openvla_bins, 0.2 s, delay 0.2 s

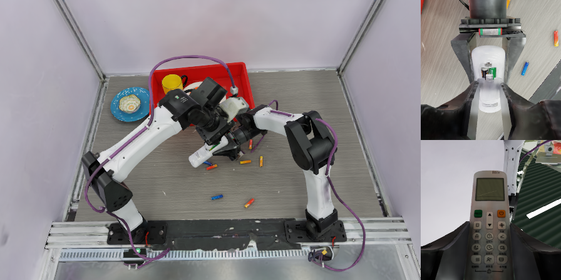R 6 27 877, -85 50 -15, 51 73 -45, 47. L 16 -9 825, 45 21 87, 51 74 -44, 26. Camera 947, -4 -50 -86

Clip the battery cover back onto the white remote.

128 128 128 128 128 128 104 128 128 130 128 130 127 47
